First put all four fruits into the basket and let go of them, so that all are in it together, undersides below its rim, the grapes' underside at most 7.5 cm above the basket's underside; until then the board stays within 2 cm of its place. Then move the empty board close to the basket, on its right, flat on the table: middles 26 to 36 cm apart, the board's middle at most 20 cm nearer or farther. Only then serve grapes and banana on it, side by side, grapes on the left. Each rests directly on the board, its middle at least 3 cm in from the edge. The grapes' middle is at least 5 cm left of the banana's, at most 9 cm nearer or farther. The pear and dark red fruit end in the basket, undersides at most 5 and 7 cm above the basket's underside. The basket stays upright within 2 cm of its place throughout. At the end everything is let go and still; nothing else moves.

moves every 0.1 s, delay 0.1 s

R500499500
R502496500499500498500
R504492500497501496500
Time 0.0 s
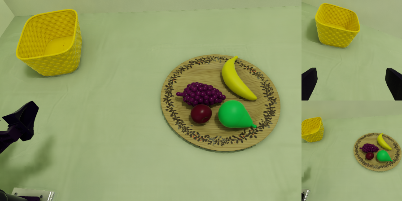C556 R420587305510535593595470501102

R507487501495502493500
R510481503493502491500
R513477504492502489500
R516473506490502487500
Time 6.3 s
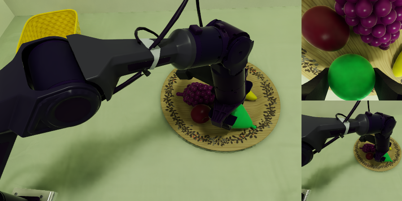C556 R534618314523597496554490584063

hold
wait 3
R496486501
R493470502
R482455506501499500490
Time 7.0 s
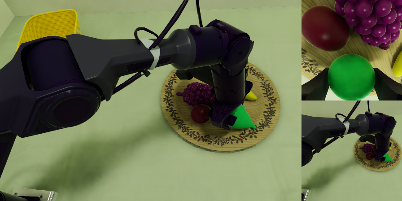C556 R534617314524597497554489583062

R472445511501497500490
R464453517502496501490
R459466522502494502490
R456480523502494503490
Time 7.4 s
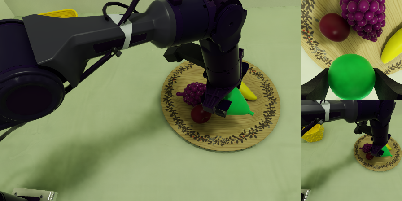C556 R528603316525597499552487584062

R456486523502494504490
R457488524503494503490
R457488524503494503490
R457488525503494502490
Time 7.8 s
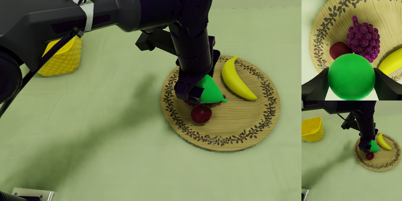C556 R512599323520598503547488588062

R458487525504494501490
R458487525504494501490
R459487525504494501490
R458488525504494502490
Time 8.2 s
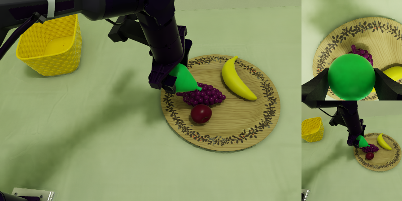C556 R499597330518598507541486590062

R458488524504494502490
R457488524504494502490
R457488524504494501490
R457488524504494501490
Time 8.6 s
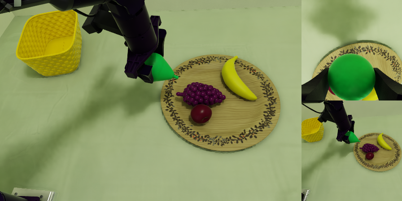C556 R486595337515598512536483592062

R457488523504494501490
R457488523505494502490
R457488523505494502490
R457488523504494501490
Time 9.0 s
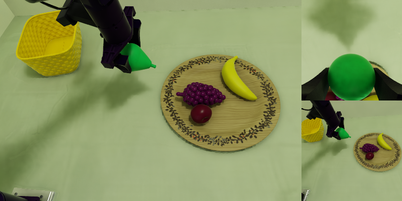C556 R474592344513598517530480593062

R457488522504494501490
R457488522504494501490
R457488521504495501490
R457488522505495501490
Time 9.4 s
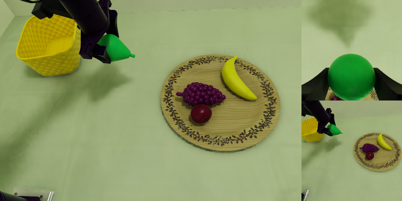C556 R462590350511597520525477594062

R456489521505494502490
R456490521505494502490
R456490521504494501490
R456491521505494501490
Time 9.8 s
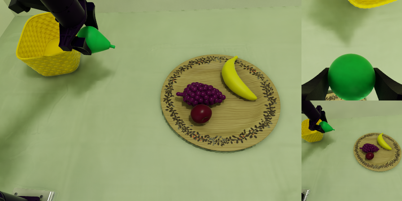C556 R447589358508596525518473595062

R457490522505494501490
R458490523506494500490
R457491524506495500490
R457493524505495500490
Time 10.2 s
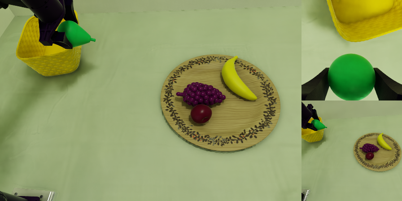C556 R434587364505595531513469594062

R458494524505494500490
R459494523505494500490
R459494523505494500490
R459494523505494500490
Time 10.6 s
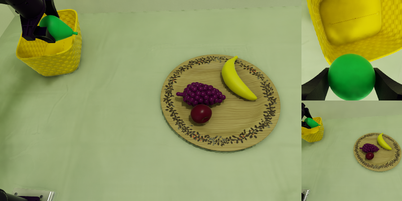C556 R421587371502594535508465593062

R461494522505495500490
R471494516504496499490
R476494514504497499490
R478494513503496499490
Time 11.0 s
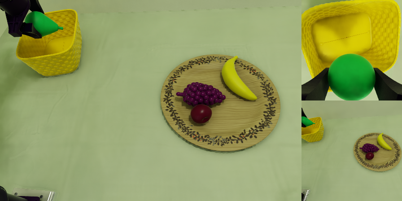C556 R410587376500592538504462592062

R479494512503497499490
R481494510503497500490
R483494508503497500490
R488493507503498499490
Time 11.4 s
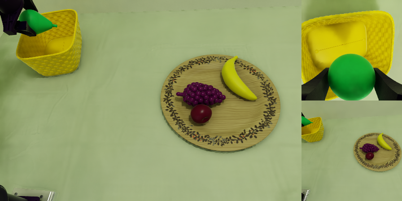C556 R406587379500592539502461592062

R489493506
R488493506
R488494507502498500490
R487494507502497500490
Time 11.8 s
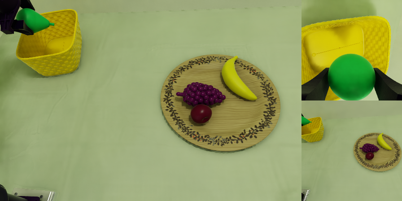C556 R404587381500591541501459591062

R488494505502498500490
R490494504
R492494503
R494494503
